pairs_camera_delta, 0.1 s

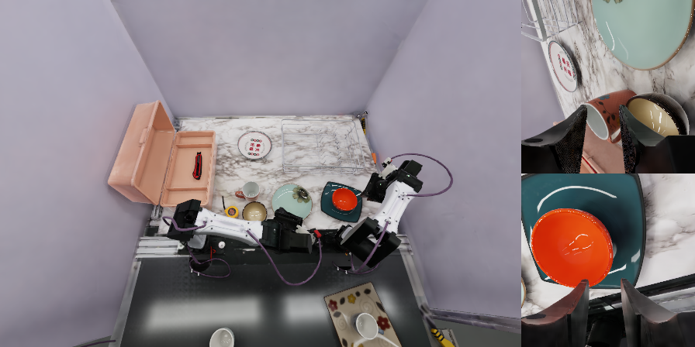R 447 94 868, -2 8 100, 91 42 -2, 28. L 87 159 806, 36 -29 88, -12 93 36, 31. Camera 950, 0 -49 -87

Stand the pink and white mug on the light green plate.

R: position x=+0 y=+0 z=+0 rotation rx=+0.0 ry=+0.0 rz=+0.0 grip=+1 | L: position x=-16 y=-9 z=+18 rotation rx=-5.9 ry=-6.2 rz=-11.8 grip=+1
